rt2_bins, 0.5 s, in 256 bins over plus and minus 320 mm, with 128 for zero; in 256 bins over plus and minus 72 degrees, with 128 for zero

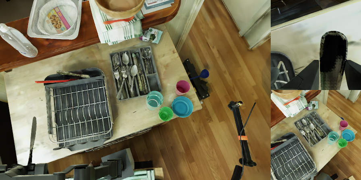R 131 335 205, 15 8 -98, 30 95 12, 17. Camera 62 -118 1086, 27 -10 -96, -33 -94 0

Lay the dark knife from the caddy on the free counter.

0 125 115 59 91 155 140 255
